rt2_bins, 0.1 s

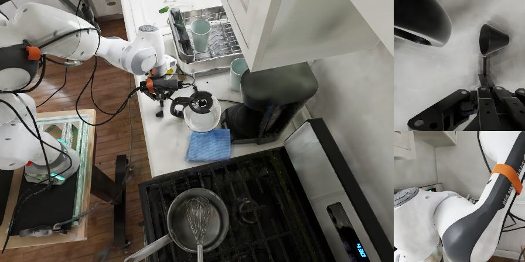R 440 204 15, -1 -26 -96, -100 2 0, 3. Camera 536 -408 958, 4 44 -90, 99 -10 0

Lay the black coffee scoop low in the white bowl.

0 128 128 136 128 128 128 255
